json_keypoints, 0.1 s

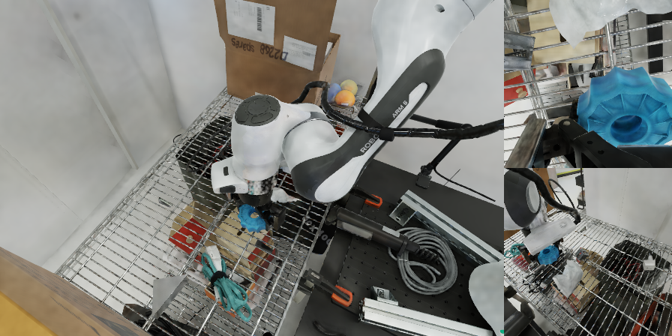R 526 81 65, 0 0 -100, -99 12 0, 81. Camera 366 364 693, 31 -52 -79, -86 -51 0
{"arm": {"points": [526.3, 81.4, 184.8, 576.1, 75.3, 64.6, 475.4, 87.7, 65.0]}}

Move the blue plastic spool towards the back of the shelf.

{"arm": {"points": [545.3, 76.4, 218.2, 575.5, 70.1, 98.2, 515.5, 82.5, 98.1]}}
